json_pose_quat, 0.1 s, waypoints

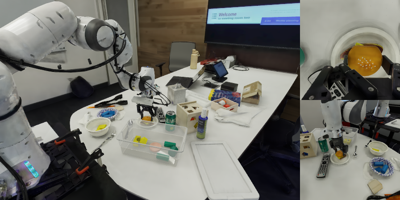R 654 81 37, -10 -4 -99, -34 94 0, 68. Camera 13 -581 631, 64 63 -44, 69 -72 -2
{"arm": {"position": [0.654, 0.081, 0.037], "rotation": [0.050, 0.170, -0.984, 0.011], "gripper": 0.068}}

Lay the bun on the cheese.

{"arm": {"position": [0.652, 0.080, 0.039], "rotation": [0.053, 0.171, -0.984, 0.009], "gripper": 0.028}}
